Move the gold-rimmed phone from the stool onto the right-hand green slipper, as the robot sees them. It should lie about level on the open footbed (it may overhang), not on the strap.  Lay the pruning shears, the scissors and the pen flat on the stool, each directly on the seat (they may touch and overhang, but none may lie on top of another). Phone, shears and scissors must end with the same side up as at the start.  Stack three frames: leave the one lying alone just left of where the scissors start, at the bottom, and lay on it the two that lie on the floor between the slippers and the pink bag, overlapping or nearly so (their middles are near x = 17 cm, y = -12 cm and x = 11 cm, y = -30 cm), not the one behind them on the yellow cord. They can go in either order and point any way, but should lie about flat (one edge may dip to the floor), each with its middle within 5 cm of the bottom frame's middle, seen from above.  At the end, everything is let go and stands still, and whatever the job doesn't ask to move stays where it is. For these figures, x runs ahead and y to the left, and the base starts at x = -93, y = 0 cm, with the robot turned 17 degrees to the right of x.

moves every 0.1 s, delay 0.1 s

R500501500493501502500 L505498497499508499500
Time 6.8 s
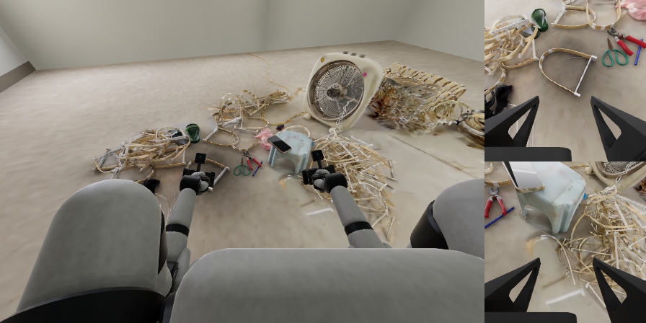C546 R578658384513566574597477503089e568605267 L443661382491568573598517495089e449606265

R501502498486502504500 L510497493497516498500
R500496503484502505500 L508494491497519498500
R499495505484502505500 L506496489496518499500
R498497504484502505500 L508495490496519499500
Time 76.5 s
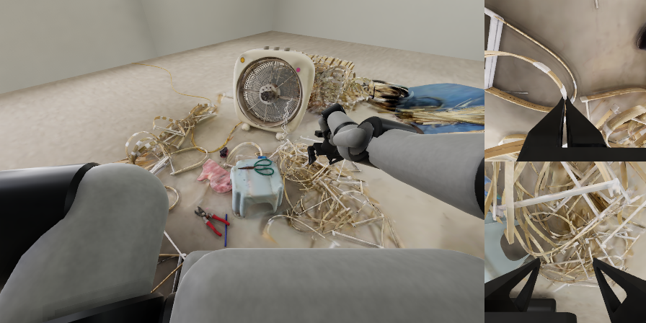C546 R586639383500600508600500503089e563551312 L395662270506599491413500451001e408534254

L489513480500507500499
L489515477499507500499
L497510489500504499499
L499511498
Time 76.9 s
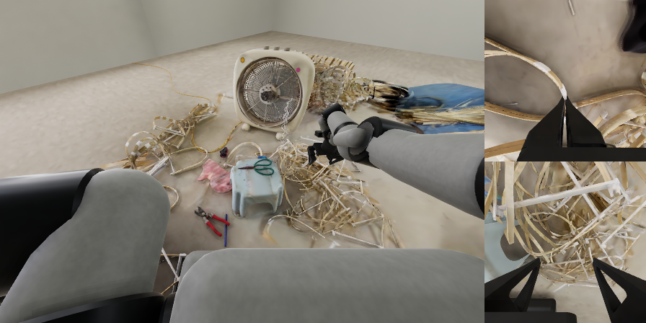C546 R586639383500600508600500503089e563551312 L391666262504599490409499458001e408536253

L499513502
L501515501
L501513502
L499511502
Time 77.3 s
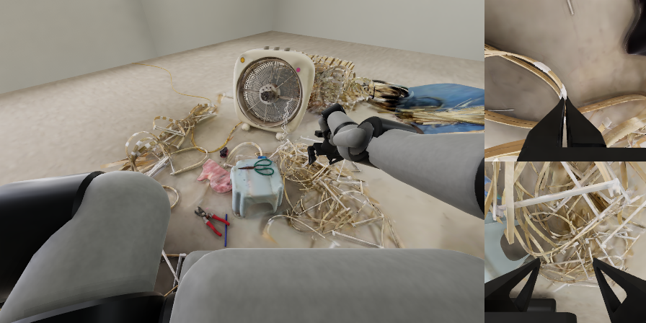C546 R586639383500600508600500503089e563551312 L391670261504599489409500459001e408540254

L499507502
L500507502
L499508502
L499510502
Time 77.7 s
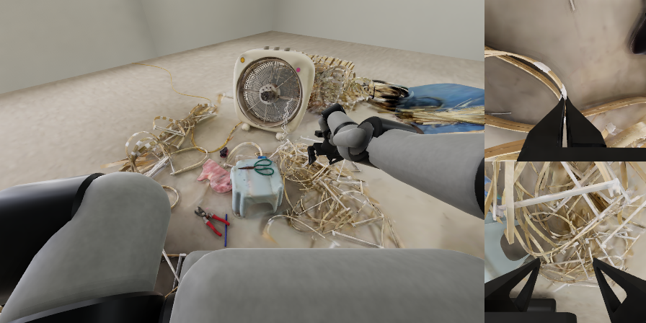C546 R586639383500600508600500503089e563551312 L391673261504599489409499459001e408543254

L499507502
L500504502
L499501502
L498501502
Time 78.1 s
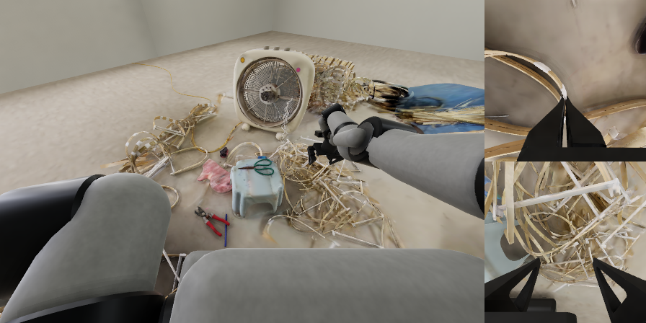C546 R586639383500600508600500503089e563551312 L391674261504599489409500459001e408545254

L498501502
L498501502
hold
hold
hold
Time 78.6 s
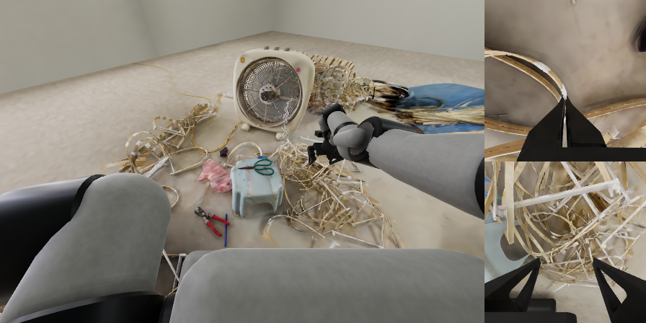C546 R586639383500600508600500503089e563551312 L391674261504599490409500459001e408545254

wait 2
L500501500500500500525
L500501500500500500525
L500500500500500500518
hold
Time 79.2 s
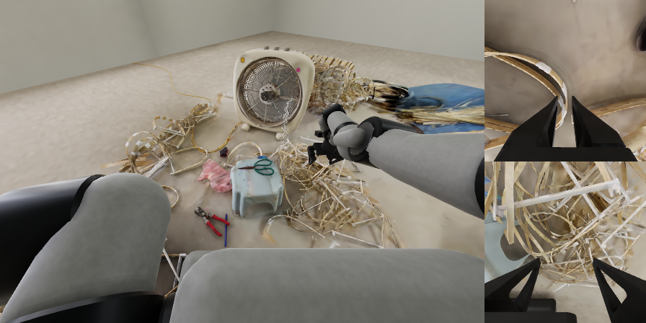C546 R586639383500600508600500503089e563551312 L391675262504599490409500459024e408545254

hold
hold
hold
L501483501
L502466502
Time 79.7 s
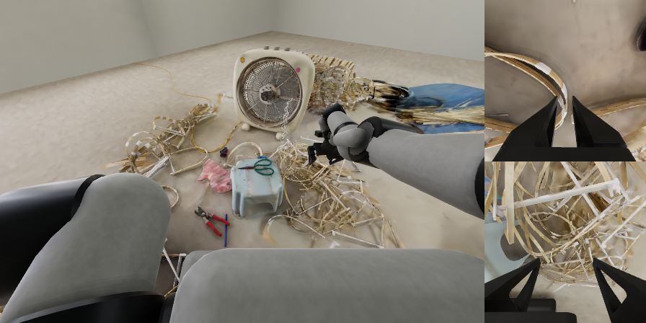C546 R586639383500600508600500503089e563551312 L391674262505599490409500459025e408544254

L504468517500498501519
L506480529499496501519
L516489535499495499511
L514495524500497499500
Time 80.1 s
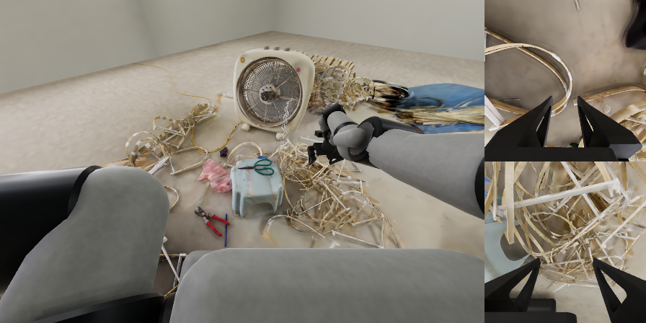C546 R586639383500600508600500503089e563551312 L393664268504599488410499456043e408535254

L513499523500497499520
L515500527499496499520
L519500537500496499511
L513499528
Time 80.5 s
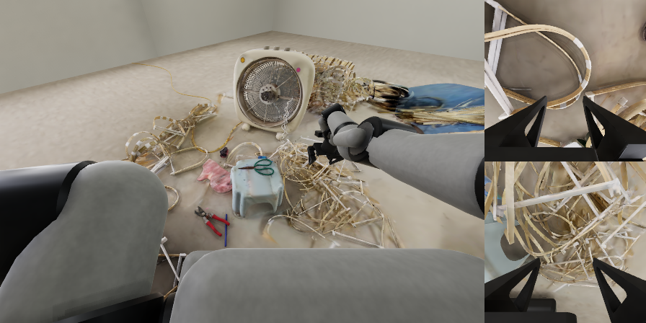C546 R586639383500600508600500503089e563551312 L398662278506599488413499451062e408536255

L515500524500497499512
L518500527499495499512
L523500535500495499507
L516500526
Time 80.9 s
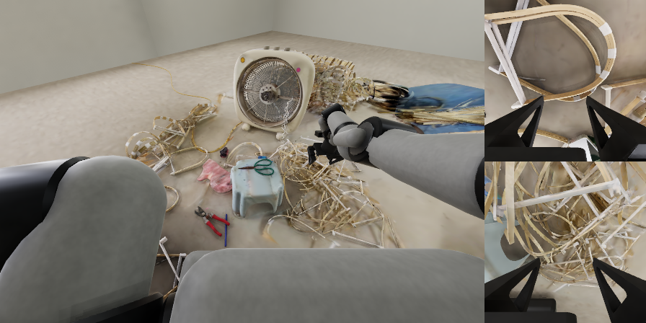C546 R586639383500600508600500503089e563551312 L404662289507599488415500447073e408539257

L516501522499497499500
L519501525498495499500
L524501533499495499500
L518501524500497499500
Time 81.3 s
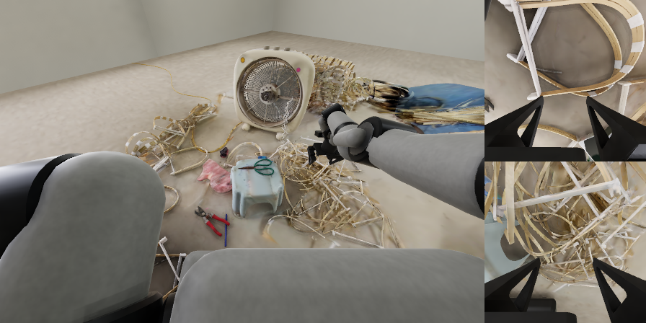C546 R586639383500600508600500503089e563551312 L411662299509599487418499442074e409542260

L518501520500497499500
L521502521499495500500
L527501529499495499500
L522500523500497499500
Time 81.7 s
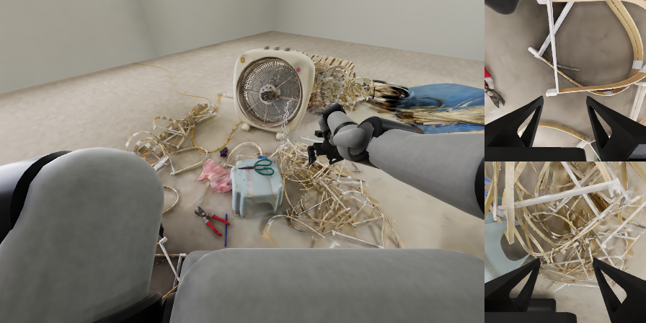C546 R586639383500600508600500503089e563551312 L420663307510598486421499438074e410546263

L521501519500496499500
L525501519499495500500
L533501523499495499500
L527500518500497498500
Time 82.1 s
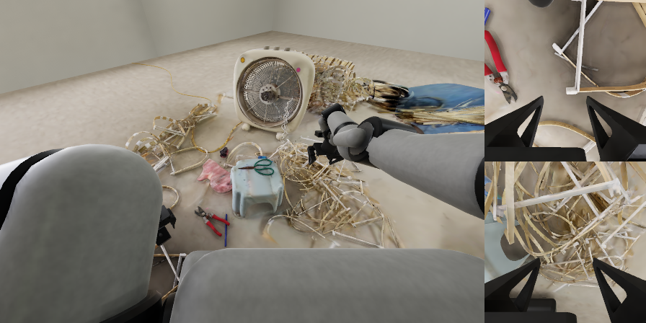C546 R586639383500600508600500503089e563551312 L428663315511598486426499433074e411550266

L528500515500497498500
L530500517499496499500
L537500520499496499500
L531500515500498498500
